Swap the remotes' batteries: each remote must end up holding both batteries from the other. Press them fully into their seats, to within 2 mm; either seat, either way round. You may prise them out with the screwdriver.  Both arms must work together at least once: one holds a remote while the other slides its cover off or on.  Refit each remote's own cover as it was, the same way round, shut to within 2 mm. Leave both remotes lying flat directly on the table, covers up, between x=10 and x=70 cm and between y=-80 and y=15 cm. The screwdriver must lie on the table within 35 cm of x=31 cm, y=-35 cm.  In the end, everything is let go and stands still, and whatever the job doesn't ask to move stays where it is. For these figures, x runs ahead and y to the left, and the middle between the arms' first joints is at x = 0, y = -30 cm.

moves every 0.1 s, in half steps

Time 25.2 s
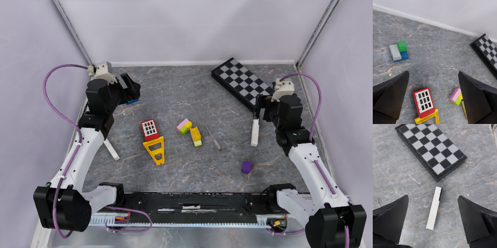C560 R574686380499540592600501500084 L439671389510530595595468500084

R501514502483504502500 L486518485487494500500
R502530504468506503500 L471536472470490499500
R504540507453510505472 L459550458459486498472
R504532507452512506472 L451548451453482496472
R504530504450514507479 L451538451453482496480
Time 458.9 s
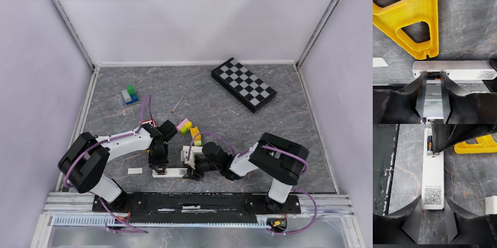C560 R488735325411545499500502600036 L466731327500600501600500499023

L494512501498498505500
L491510500496500506500
L492510502496498506500
L492510502496500506500
L493510499499500507500
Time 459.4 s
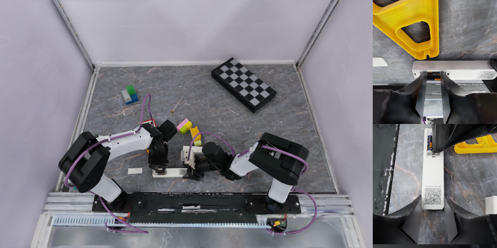C560 R488735325411545499500502600036 L466731327500600500600500499023

L493510499499500507500
L494510501499500507500
L492498502500500504500
L494488501502500504500
L496478500503500501500
L499468503505500497500
L499470503
L499472503
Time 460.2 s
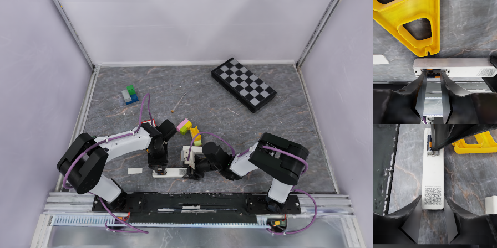C560 R488735325411545499500502600036 L465730326501600500600499499023

L500478504
L503482505
L503484501507500496500
L504484496509500496500
L504486496509500496500
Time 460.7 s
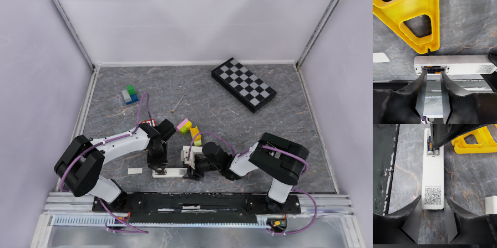C560 R488735325411545499500502600036 L465728326502600502600498499023

L501494488507500496500
L498502483507500496500
L496504484
L501500493505498497500
L505498502505498497500
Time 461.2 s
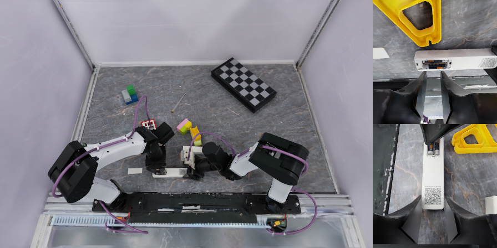C560 R488735325411545499500502600036 L464728324504600504600496498023

L504500503
hold
hold
hold
hold
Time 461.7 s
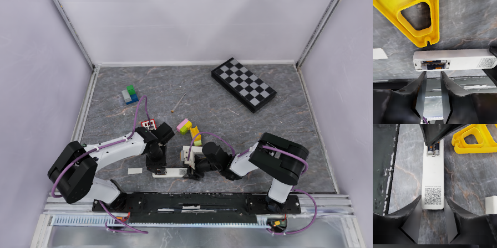C560 R488735325411545499500502600036 L465728324505600505600495498023

hold
hold
hold
hold
hold
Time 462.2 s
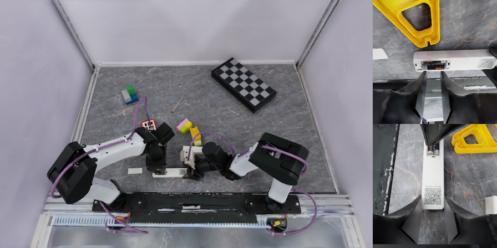C560 R488735325411545499500502600036 L465728324504600506600496499023

L500506500497500504500
L498510501496500504500
L499514503492498506500
L499518503491498509500
L500514504492498506500
L504506507
L504500509
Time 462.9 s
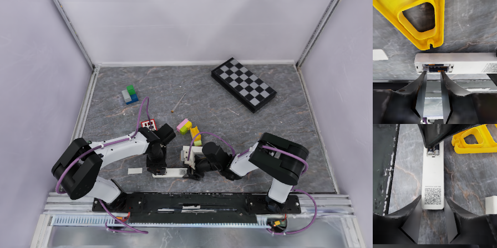C560 R488735325411545499500502600036 L464730323501600502600499499023

L506500508
L504504509497500504500
L504510507
L502514508496500506500
L500514509
L500514509
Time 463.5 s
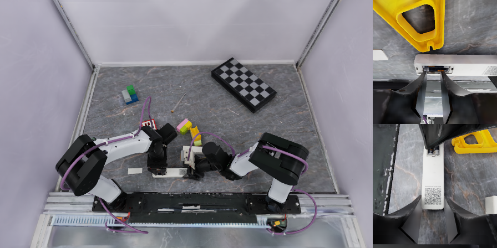C560 R488735325411545499500501600036 L464731323498600499600502499022

L502514508
L502514508
L502512508
L500512509
L500514509
L502514508
L501514506
L502494508504500498500
L504476507504500496500
L492462511504500496500
L481450516506500495500
L483456515506500495500
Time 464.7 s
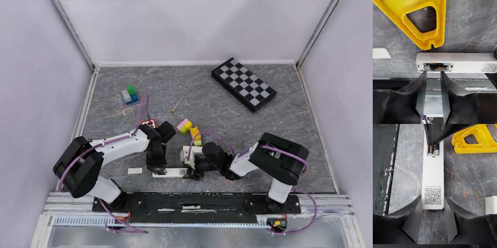C560 R488735325411545499500501600036 L464727325500600502600500501022

L487468509
L493482499
L495488498
L497488499
L498488501
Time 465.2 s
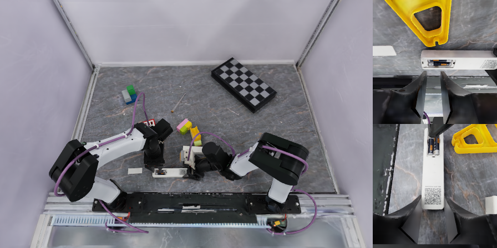C560 R488735325411545499500501600036 L462726325500600502600500501022

L499490503
L501492502
L501494502
hold
hold
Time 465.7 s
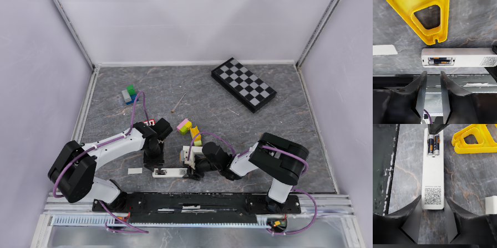C560 R488735325411545499500502600036 L462724325501600502600499499022

hold
hold
L482500500496514496500
L464498500494530492500
L449498496491544487500
L445500487488556486500
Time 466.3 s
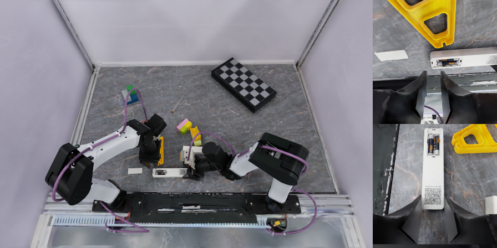C560 R488735325411545499500502600036 L457723329504600504599496490022

L445506474486562485520
L445512465485566483520
L448514463487566482515
L452514466489566479500
L459512467493568477500
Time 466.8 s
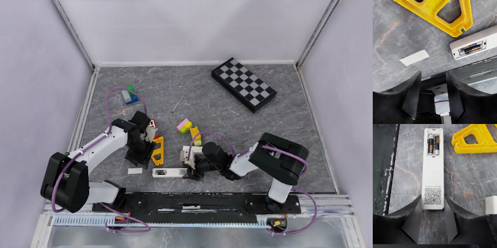C560 R488735325411545499500502600036 L446722329512599499590489458042

L462514468494566474500
L466514468497566472500
L471514468499566471500
L478514469504564471500
L483512470505564470500
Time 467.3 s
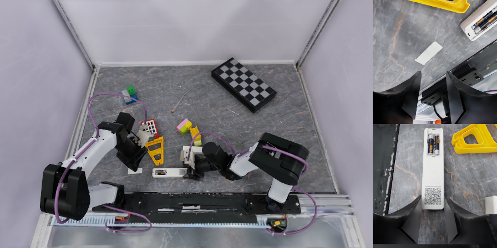C560 R488735325411545499500502600036 L437723329522598498570483430042

L486514471507562470500
L489514474509562469500
L496516473512560470500
L501516475515560468500
L506516477518558469500
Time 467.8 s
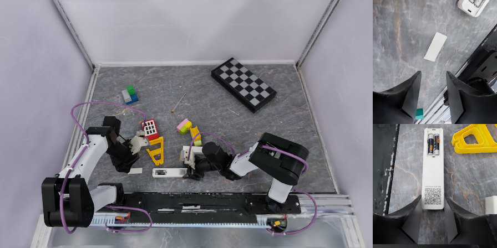C560 R488735325411545499500502600036 L431723329532595501543486411042

L508516480520558468500
L513518482522556469500
L516520483525556470500
L521524483521544474500
L525526483513534478500
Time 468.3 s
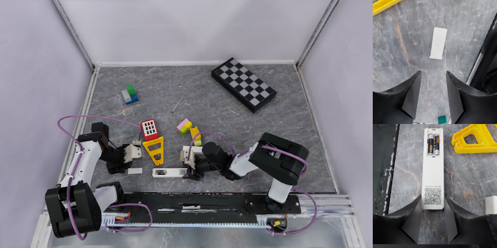C560 R488735325411545499500502600036 L429725330541591506515499401042

L528528484505524479500
L527528487502518481500
L525524488501510484500
L525520488498506483500
L524518486496502484500
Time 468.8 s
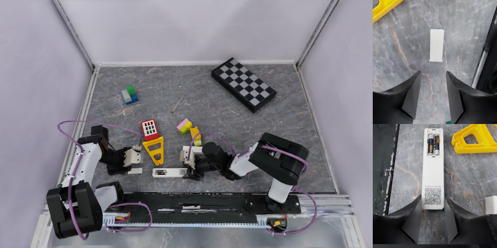C560 R488735325411545499500502600036 L429727330543590506506503400042

L524514486495502485500
L524514486495500485500
L526514485493500486500
L522512487494500487500
L516508492496500491500
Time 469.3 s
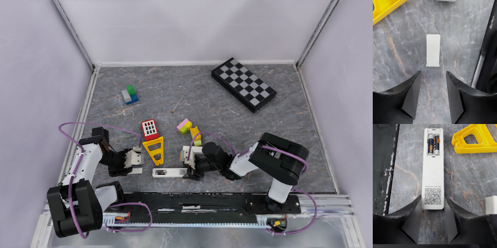C560 R488735325411545499500502600036 L431728328547588504506501400042

L508502498499498494500
L504500500
hold
hold
hold
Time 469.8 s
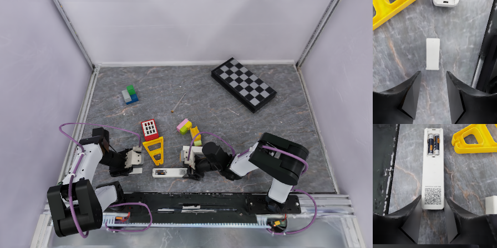C560 R488735325411545499500502600036 L432729328549587504506501400042

hold
L497512499
L496520502498502501500
L496526502
L496524506
L496518509
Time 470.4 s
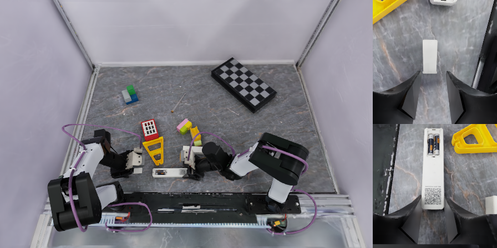C560 R488735325411545499500502600036 L432732327550587501506498400042

L494514510506502504500
L496516509505502502500
L496518504
L496516504
L496510506
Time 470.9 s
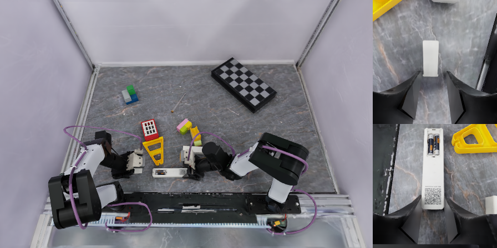C560 R488735325411545499500502600036 L432735328550587502505499400042

L495506507
L496506504
L496506504
L496506504
L496506504
L496506504
L496506504
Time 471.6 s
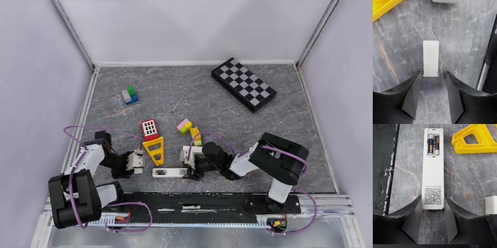C560 R488735325411545499500502600036 L432735328550586502505500400042

L496504504502502504471
L496504504502502504471
L495504503502500504479
L495498498500500504491
L495500498499500503491
L496500496497500504491
L495500498
L495500498
L495500498
L495500498
L495500498
L495500498
L495500498
L495500498
L495500498
L495500498
L495500498
L495500498
L495500498
L495482498
L495466498
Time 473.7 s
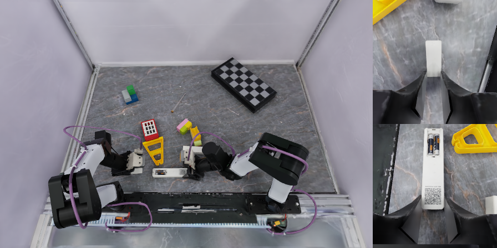C560 R488735325411545499500502600036 L432735328550586503505501400023

L510450502500502504490
L523436506505504506490
L551440508509506504490
L570450501510504502490
L574464497507498501490
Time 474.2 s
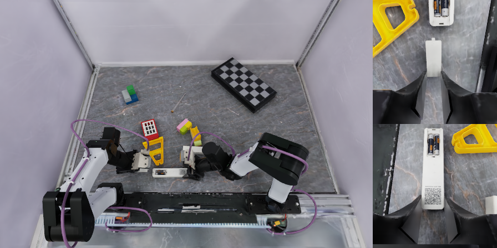C560 R488735325411545499500502600036 L441728329550586504495507400023

L568474497507492496490
L556484496506486495490
L543492496504486494490
L535494498503486496490
L529492504504488498490
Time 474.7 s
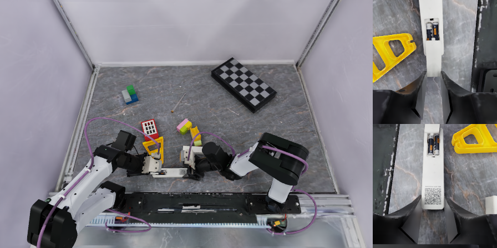C560 R488735325411545499500502600036 L453726326554584504493509401023

L523492506505488497490
L517492507506490499490
L513496507506490499490
L511500508506492499490
L511504508506492499490
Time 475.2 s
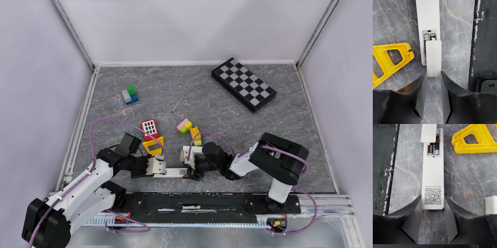C560 R488735325411545499500502600036 L456727324556583505495509401023

L509504509508492498490
L506498513509494500490
L504494516509494500490
L502490517507494501490
L501490515507494501490
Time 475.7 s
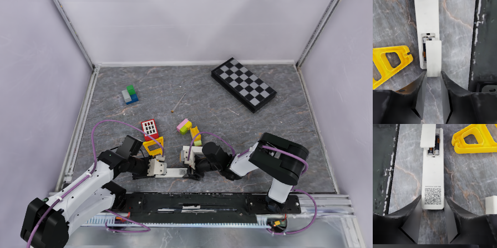C560 R488735325411545499500502600036 L457728324557582506495510401023

L500490513507494501490
L500490513507494501490
L499492512505496502490
L500492509
L501494506
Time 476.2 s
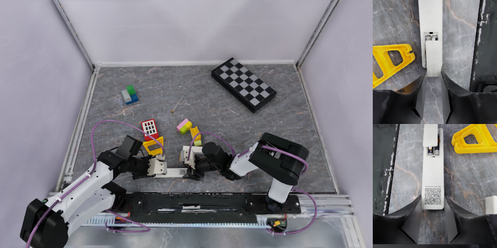C560 R488735325411545499500502600036 L457728325556583508497512401023

L501494506
L503494505
L503492505
L503492505
L503494505
L503494505
L502496504
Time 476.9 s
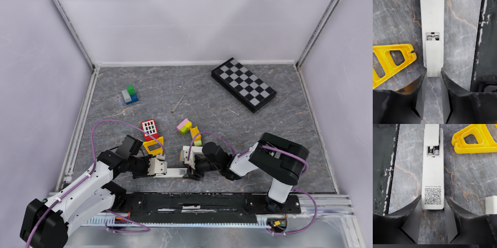C560 R488735325411545499500502600036 L457727325556583509498512401023

hold
hold
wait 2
L501506502493500504490
L502510504486500507490
L503514505482500509490
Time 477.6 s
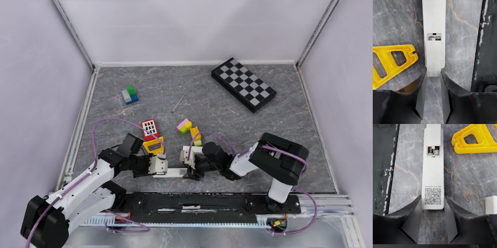C560 R488735325411545499500502600036 L457727326554584507497509400023

L502518504480500510490
L501518502486500507490
L501514502489500505490
L502508504495500503490
L500506500
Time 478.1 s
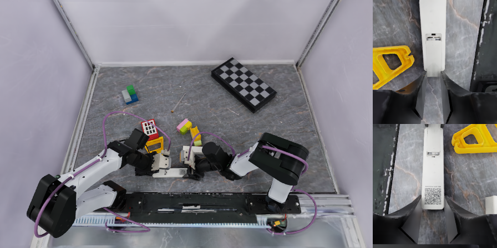C560 R488735325411545499500502600036 L458730326550587498497499400023

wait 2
L499504498
L498504496
L499504494502500499490
L498504492
L498504492
L496504493
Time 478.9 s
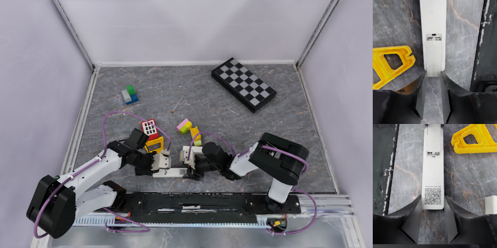C560 R488735325411545499500501600036 L458730327550586499497501400023

L497508495
L495510494495500503490
L494510492495500503490
L493510490493500504490
L495508489
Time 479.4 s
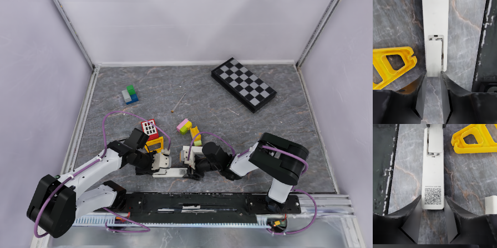C560 R488735325411545499500501600036 L458730327550586500497501400023

L495506489
L496506491
L496506491
L496506491
L496506491
L496506491
L496506491
L496506491
L496504491
L496504491
L496504493
L496504493
L496504493
L496504493
L496504493
L497504495
L497502495
L497504495
L497502495
L497504495
L497504495
L497504495
L497504495
L498502496
L498502496
L496504493500500500490
L498504492
L497504490502500499490
L496504488
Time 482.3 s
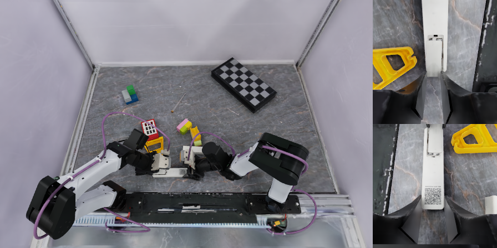C560 R488735325411545499500501600036 L458730327551586501497503400023

L496504488
L495504489
L495504489
L495504489
L495504489
L495504489
L495504489
L495504489
L495504489
L495504489
L495504489
L495504489
L495504489
L495504489
L495504489
L495504489
L495504489
L495500489502496499490
L495494489507494496490
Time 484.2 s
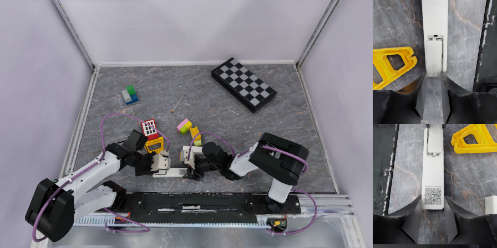C560 R488735325411545499500501600036 L458730327552585502497504400022

L495496489507494496490
L496496493502494499490
L500494500
L503492505
L503492505
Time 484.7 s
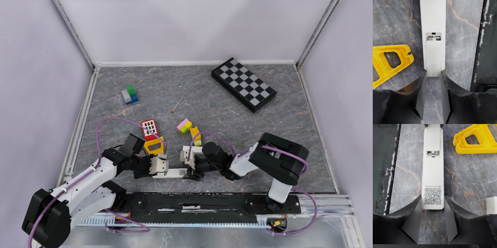C560 R488735325411545498499502600036 L457730325554584505499507400022

L503492505
L503492505
L503492505
L503492505
L503492505
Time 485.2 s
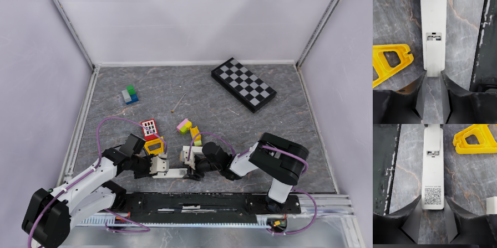C560 R488735325411545498499502600036 L457730325553585505500506400022

L503492505
L503492505
L504492507
L505492506
L505494506
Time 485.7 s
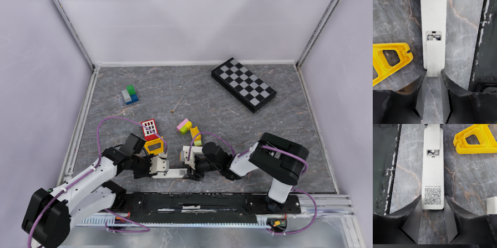C560 R488735325411545498499502600036 L457730325552585505500506400022

L506494508
L505496506
L505496506
L504498504
L504498504
L504498504
L504498504
L504496504
L504498504
L504498504
L504498503
L504496503
L504498503
L504498503
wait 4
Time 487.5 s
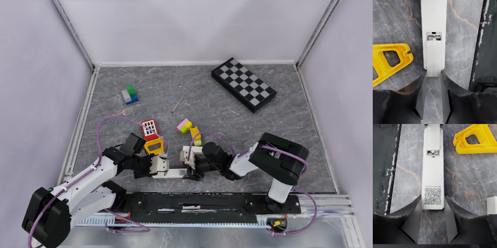C560 R488735325411545498499502600036 L457730325552585505500505400022

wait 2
L500502500499500503490
L500506500494500505490
L501510502490500507490
L499510503490498507490
L496510502492498506490
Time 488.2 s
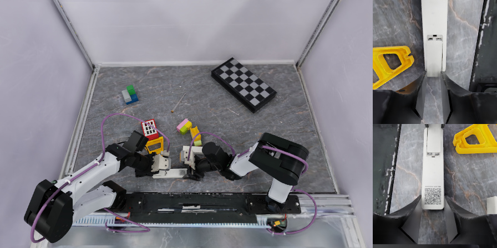C560 R488735325411545498499502600036 L458730326551586501499502400023

L495508498496498504490
L490510494
L490510494
L490510494
L492510493
L492510493
L492510493
L493510495
L493508495
L493508495
L493508495
L493508495
L493508495
L493508495
L493506495
L495506494
L495506494
L495506494
L493508495502500504490
L493508495506500504490
L492508493511500504490
L492508493513498504490
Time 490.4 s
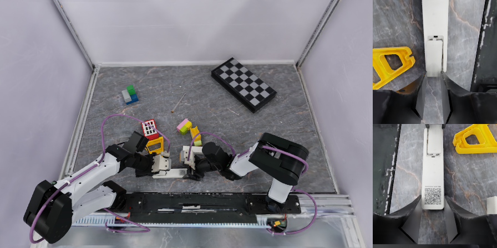C560 R488735325411545498499502600036 L458730326551586504498505400023

L493508495509498504490
L493506495503498505490
L492506493
L493506490498498505490
L492506488496498504490
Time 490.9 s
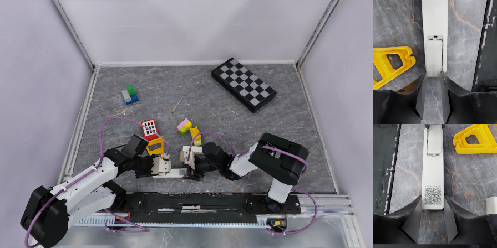C560 R488735325411545498499502600036 L458730326551586507498509400023

L491508487496498504490
L489508483494498505490
L490508480494498505490
L488510477492498506490
L488512475489498505490
L488512475489498505490
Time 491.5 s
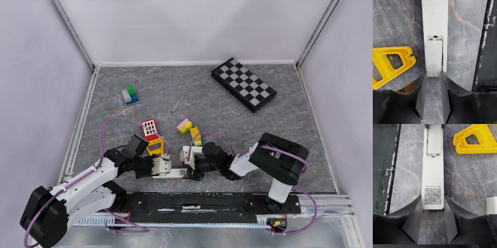C560 R488735325411545498499502600036 L458730326551586508498510401023

L488512475489498505490
L488510475489498505490
L488510475489498505490
L488510477489498505490
L489510479491500504490
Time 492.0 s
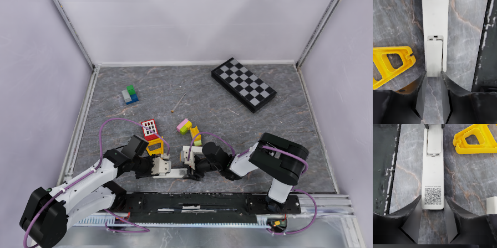C560 R488735325411545498499502600036 L458730326551585508499510401023

L490510480491500504490
L490508480491500504490
L491508482491500504490
L491508482491500504490
L491508482491500504490
L491508482491500504490
L491508482491500504490
L491508482491500504490
L491508482491500504490
L491508482491500504490
L491508482491500504490
L488508481491500504490
L487508482491502504490
L484510481489500505490
L483510479489502505490
L480510479489502505490
L479512477487502506490
L480512479487502506490
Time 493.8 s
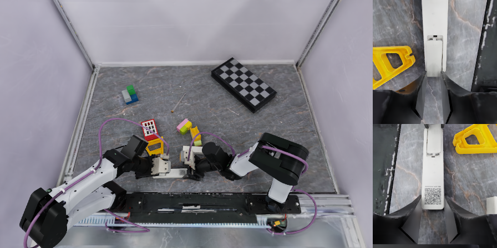C560 R488735325411545498499502600036 L458730326552585508499510400023

L482512478487502506490
L482512478490502507490
L482512478490502507490
L482512478490502507490
L481512480490502507490
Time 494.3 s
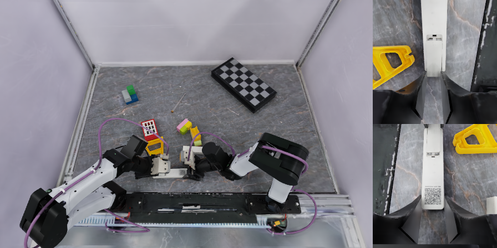C560 R488735325411545498499502600036 L458730325552585508499509400023

L483512479490502507490
L483512479490502507490
L483512479490502507490
L482512482490502507490
L482512482490502507490
L484512481490502507490
L484512481490502507490
L484512481490502507490
L484512481490502507490
L484512481490502507490
L484512481490502507490
L486510485490502507490
L489508487491500504490
L491506491491500504490
L495506494491500504490
L496504497493502504490
L498502501492502502490
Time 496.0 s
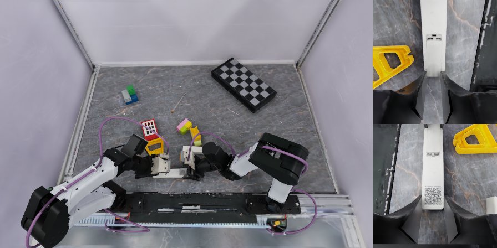C560 R488735325411545498499502600036 L458730325552585506500507400023

hold
hold
hold
hold
hold
hold
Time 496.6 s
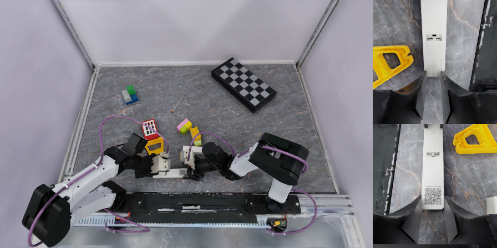C560 R488735325411545498499502600036 L458730325552585504500505400023

L498502501501502502515
L498502501501502502515
L498502501501502502513
L505494515
L509490518507500496500
